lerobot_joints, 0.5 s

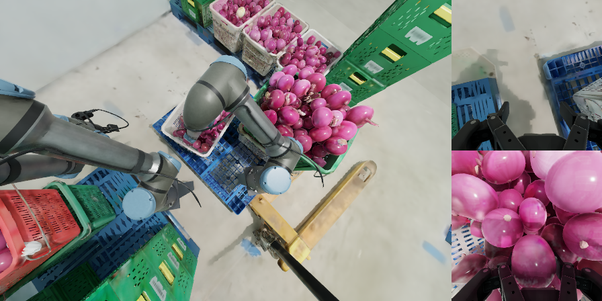R joints -43 -151 -103 -14 91 102, 490 67 372, 0 0 -100, -82 -58 0, 65. L joints -34 -118 -130 -10 83 34, 417 587 580, 24 9 -97, 35 -94 0, 88. Camera 56 -33 1381, 19 -9 -98, -15 -99 7
{"right_j1.pos": -43.1, "right_j2.pos": -151.4, "right_j3.pos": -103.3, "right_j4.pos": -14.2, "right_j5.pos": 91.4, "right_j6.pos": 101.6, "right_grip.pos": 74, "left_j1.pos": -34.3, "left_j2.pos": -118.3, "left_j3.pos": -130.3, "left_j4.pos": -9.7, "left_j5.pos": 83.0, "left_j6.pos": 34.5, "left_grip.pos": 100}

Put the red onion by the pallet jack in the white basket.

{"right_j1.pos": -43.1, "right_j2.pos": -151.9, "right_j3.pos": -103.1, "right_j4.pos": -13.9, "right_j5.pos": 91.4, "right_j6.pos": 101.6, "right_grip.pos": 28, "left_j1.pos": -34.3, "left_j2.pos": -118.3, "left_j3.pos": -130.3, "left_j4.pos": -9.7, "left_j5.pos": 83.0, "left_j6.pos": 34.5, "left_grip.pos": 100}
